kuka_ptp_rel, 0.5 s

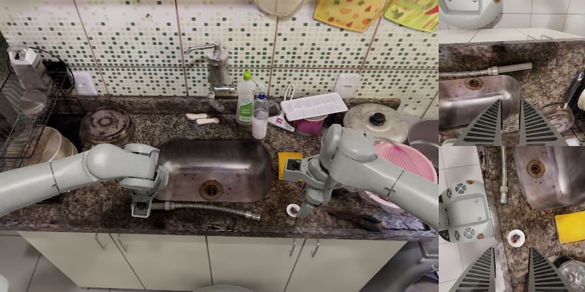R joints -25 -56 -65 -110 -5 -58 64, 487 -227 124, 11 10 -99, 97 -21 9, 61. L joints 14 59 80 -120 58 -25 -78, 519 209 173, 45 16 -88, 0 98 18, 32. Camera -15 -29 1030, 62 4 -79, 3 -100 -3

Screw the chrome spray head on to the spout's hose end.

R: PTP_REL {A1 13.81, A2 12.05, A3 -17.17, A4 20.40, A5 0.36, A6 11.83, A7 4.41}
R: GRIP(61.8)
L: PTP_REL {A1 -14.75, A2 -24.44, A3 15.11, A4 28.74, A5 20.27, A6 -41.18, A7 32.12}
L: GRIP(33.6)
